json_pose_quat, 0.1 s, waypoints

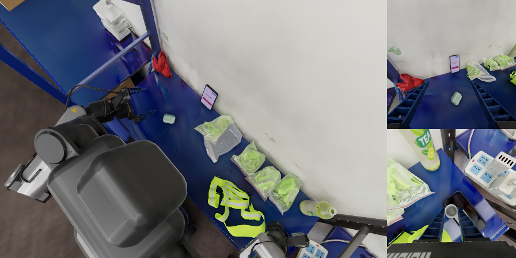R 315 -459 69, 41 -24 -88, -51 -86 0, 29. L 246 308 227, 93 -27 -26, -28 -96 0, 101. Camera 144 -105 1104, 18 21 -96, 76 -65 0
{"right": {"position": [0.315, -0.459, 0.069], "rotation": [0.062, 0.936, -0.257, 0.234], "gripper": 0.029}, "left": {"position": [0.246, 0.308, 0.227], "rotation": [0.085, 0.786, -0.115, 0.602], "gripper": 0.101}}

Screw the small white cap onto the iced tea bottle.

{"right": {"position": [0.314, -0.459, 0.069], "rotation": [0.063, 0.936, -0.254, 0.234], "gripper": 0.000}}
